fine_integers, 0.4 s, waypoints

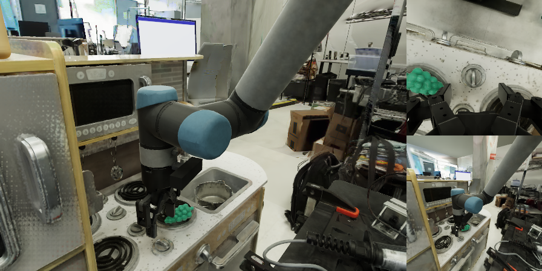R 599 104 80, 0 -1 -100, -31 95 0, 68. Camera 225 394 466, 62 -70 -35, -74 -67 3
59921,10376,8017,4899,-30983,78,6774

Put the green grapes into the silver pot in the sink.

61226,6458,8067,11430,-29217,84,6803
